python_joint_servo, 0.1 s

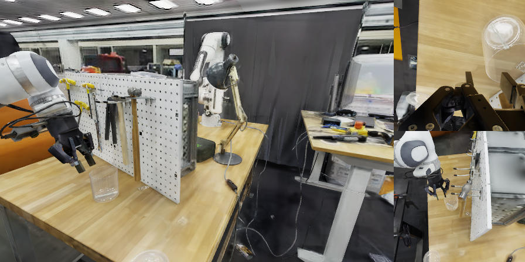R joints 18 11 -1 -144 -49 145 130, 447 70 144, 14 -41 -90, 95 32 0, 40. Camera 150 -494 433, 83 48 -29, 51 -86 3
arm.servo_j([0.308, 0.185, -0.014, -2.509, -0.855, 2.538, 2.265])
arm.gripper.move(0.040)

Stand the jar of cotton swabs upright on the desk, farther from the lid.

arm.servo_j([0.300, 0.213, -0.010, -2.486, -0.832, 2.561, 2.228])
